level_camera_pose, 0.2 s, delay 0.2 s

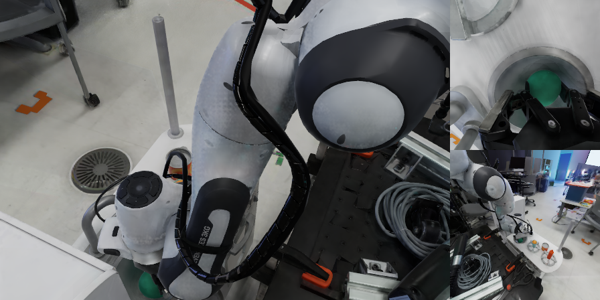R -148 837 356, -5 100 1, 65 4 -76, 54. Camera 820, 0 76 65, 100 0 0
R463709339495600501565504424054

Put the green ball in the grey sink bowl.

R461710339492600501565505425076
